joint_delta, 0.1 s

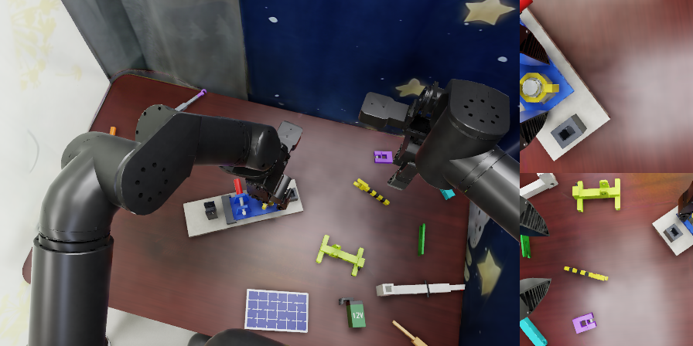R joints -115 -34 110 -90 -31 57 81, 506 -181 196, -11 3 -99, 99 -11 -11, 45. L joints -126 4 -152 -93 -179 30 27, 435 68 32, 4 -1 -100, -18 -98 0, 50. Camera 148 14 969, 35 9 -93, 26 -97 0

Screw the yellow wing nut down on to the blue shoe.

R500500500500500500500501 L489505499481568462530501
